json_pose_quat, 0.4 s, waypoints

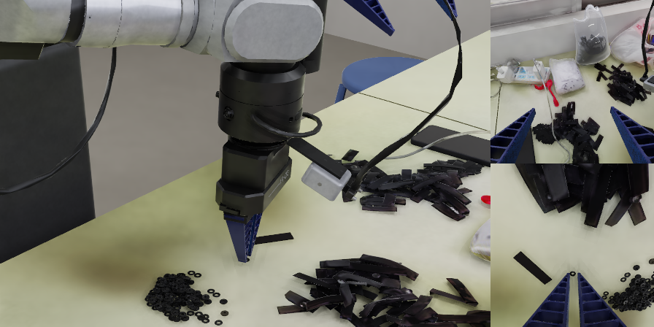R 303 51 13, 0 0 -100, 34 -94 0, 13. L 346 323 238, 80 -21 -56, -26 -97 -1, 103. Camera 829 -537 525, -60 66 -45, 74 67 0
{"right": {"position": [0.303, 0.051, 0.013], "rotation": [0.001, 0.985, 0.173, -0.001], "gripper": 0.013}, "left": {"position": [0.346, 0.323, 0.238], "rotation": [0.056, 0.876, -0.116, 0.465], "gripper": 0.103}}

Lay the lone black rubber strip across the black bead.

{"right": {"position": [0.302, 0.046, 0.036], "rotation": [0.001, 0.984, 0.175, 0.001], "gripper": 0.014}, "left": {"position": [0.354, 0.289, 0.219], "rotation": [0.050, 0.910, -0.027, 0.410], "gripper": 0.048}}
